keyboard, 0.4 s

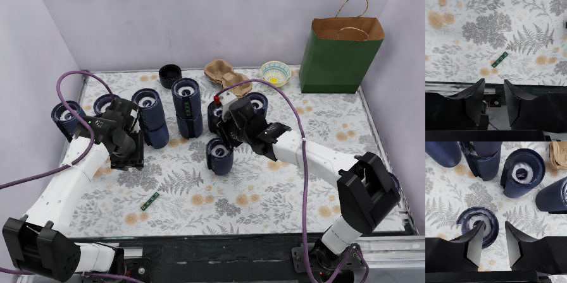R 21 801 538, -47 61 63, 79 -4 62, 35. L -244 766 413, -3 94 35, 100 1 5, 34. Camera 952, -2 84 54, 100 3 0

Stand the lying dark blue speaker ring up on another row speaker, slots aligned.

R> x1
